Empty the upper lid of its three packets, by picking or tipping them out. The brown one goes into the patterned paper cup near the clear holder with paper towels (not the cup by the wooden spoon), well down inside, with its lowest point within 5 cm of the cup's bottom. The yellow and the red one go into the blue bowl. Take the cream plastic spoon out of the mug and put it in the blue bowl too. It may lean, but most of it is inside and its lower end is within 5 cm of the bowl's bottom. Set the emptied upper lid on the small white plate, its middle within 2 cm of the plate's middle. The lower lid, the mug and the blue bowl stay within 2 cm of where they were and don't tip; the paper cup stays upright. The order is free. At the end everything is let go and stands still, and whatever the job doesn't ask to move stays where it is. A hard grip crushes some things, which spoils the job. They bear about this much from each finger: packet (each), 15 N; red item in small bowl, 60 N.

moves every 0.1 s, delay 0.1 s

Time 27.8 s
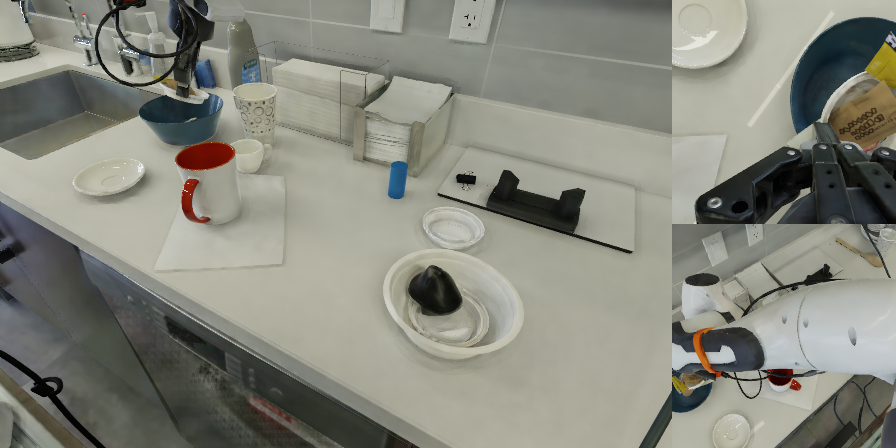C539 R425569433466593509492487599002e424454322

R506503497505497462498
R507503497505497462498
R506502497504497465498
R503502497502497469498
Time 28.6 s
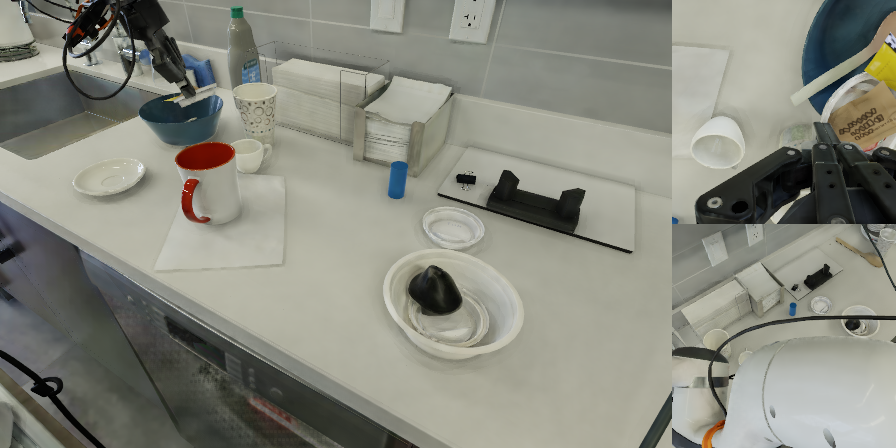C539 R429569433532594509479498598002e409450323

R494502502492499485498
R492505506492499488498
R493508506494499493498
R495511506496499497498
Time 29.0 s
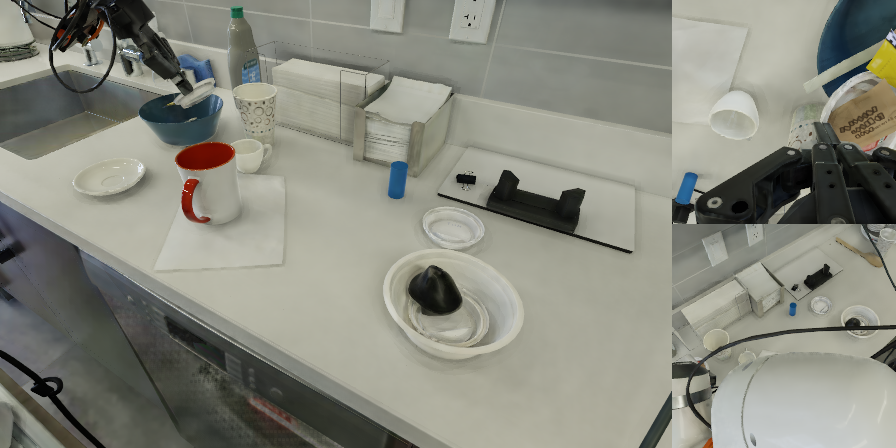C539 R429567432547588503480508598002e407451325

R496511505
R497511504
R496510503
R494510503
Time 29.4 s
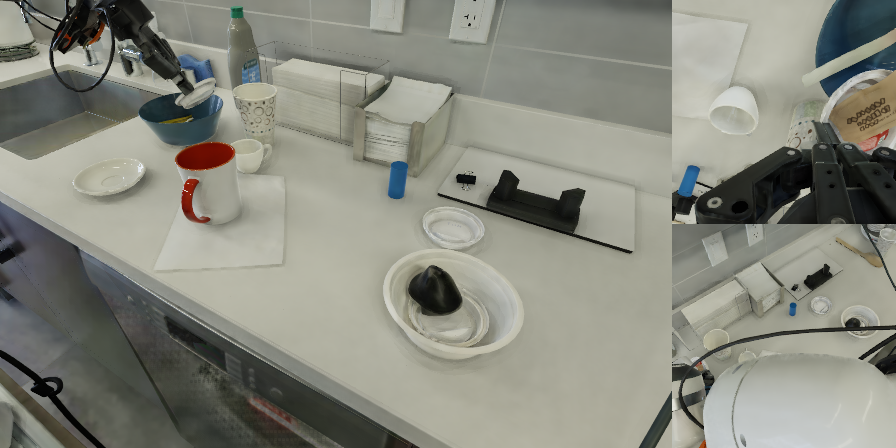C539 R429567433549587501480510598002e407452327

R494509503
R495506502
R497503502
hold
